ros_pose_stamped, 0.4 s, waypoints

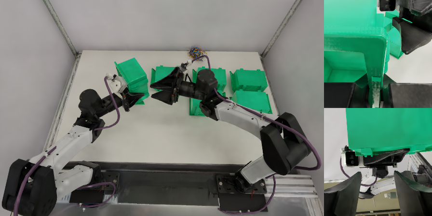R 285 55 277, 27 96 -3, -5 -2 -100, 59. L 301 114 231, 57 -82 0, -82 -57 1, 6. Camera -115 16 851, 49 2 -87, 2 -100 -1
right_pose: {position: {x: 0.2854, y: 0.0547, z: 0.2775}, orientation: {x: -0.710, y: 0.112, z: -0.083, w: 0.690}}
right_gripper: {position: 0.0589}
left_pose: {position: {x: 0.3008, y: 0.1136, z: 0.2314}, orientation: {x: 0.628, y: -0.325, z: 0.625, w: 0.330}}
left_gripper: {position: 0.0057}

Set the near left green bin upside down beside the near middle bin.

right_pose: {position: {x: 0.3014, y: 0.0900, z: 0.2937}, orientation: {x: -0.692, y: 0.110, z: -0.093, w: 0.708}}
right_gripper: {position: 0.0599}
left_pose: {position: {x: 0.3005, y: 0.1139, z: 0.2295}, orientation: {x: 0.630, y: -0.325, z: 0.623, w: 0.329}}
left_gripper: {position: 0.0000}
